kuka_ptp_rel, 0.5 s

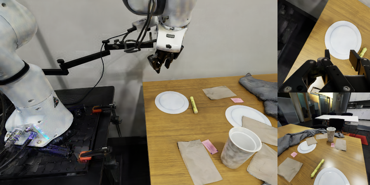R joints -3 -1 12 -146 37 140 41, 432 133 283, -4 39 -92, 89 43 14, 41. Camera 327 -367 572, 1 78 -63, 100 -6 -6

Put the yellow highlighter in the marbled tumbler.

PTP_REL {A1 -4.14, A2 25.81, A3 0.52, A4 18.18, A5 13.64, A6 4.02, A7 -2.32}
GRIP(41.9)
